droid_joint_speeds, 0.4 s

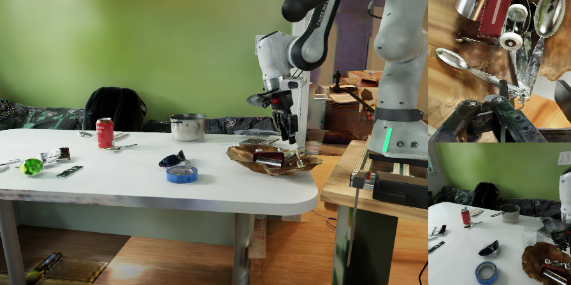R joints -14 1 39 -158 -6 147 165, 293 130 94, -19 -14 -97, 70 -71 -4, 51. Camera -30 1141 352, 51 -83 -25, -85 -52 0

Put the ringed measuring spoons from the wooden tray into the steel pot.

[0.07, -0.01, -0.07, -0.01, 0.00, 0.00, 0.00, 0.44]
